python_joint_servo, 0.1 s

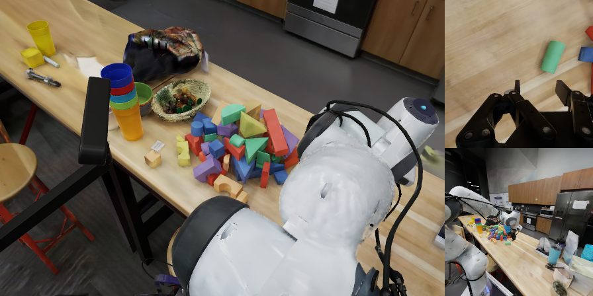R joints -6 -26 -6 -148 12 122 20, 392 -41 127, 3 21 -98, 61 77 19, 58. Camera -209 -19 875, 60 31 -73, 46 -89 1
arm.servo_j([-0.106, -0.457, -0.111, -2.587, 0.208, 2.125, 0.345])
arm.gripper.move(0.058)

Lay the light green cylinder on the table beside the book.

arm.servo_j([-0.096, -0.457, -0.078, -2.623, 0.278, 2.198, 0.473])
